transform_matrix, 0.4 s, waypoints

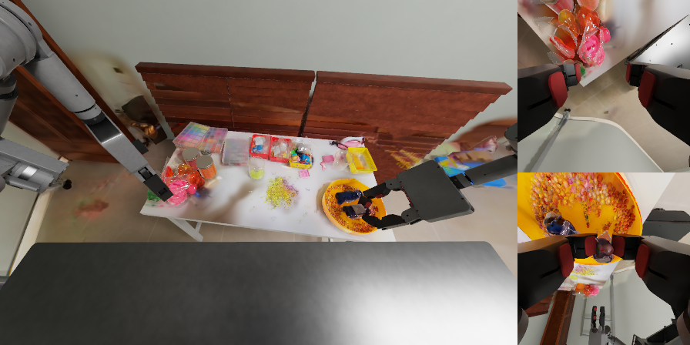R 397 -437 64, 0 54 -84, -100 0 0, 7. L 448 370 216, -1 1 -100, -71 -70 -1, 106. Base. Head 0 55. Camera 138 2 738, 57 0 -82, 0 -100 0
right matrix: 0.001 -1.000 -0.003 0.397 -0.844 -0.003 0.537 -0.437 -0.537 0.002 -0.844 0.064; gripper: 0.007
left matrix: 0.703 -0.711 -0.005 0.448 -0.711 -0.703 0.014 0.370 -0.013 -0.006 -1.000 0.216; gripper: 0.106
base: 0.000 0.000 0.000
head: 0.000 0.959

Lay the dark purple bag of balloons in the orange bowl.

right matrix: 0.005 -1.000 0.002 0.403 -0.846 -0.003 0.533 -0.432 -0.532 -0.005 -0.846 0.040; gripper: 0.000
left matrix: 0.702 -0.712 -0.005 0.448 -0.712 -0.702 0.011 0.370 -0.012 -0.004 -1.000 0.217
head: 0.000 0.954
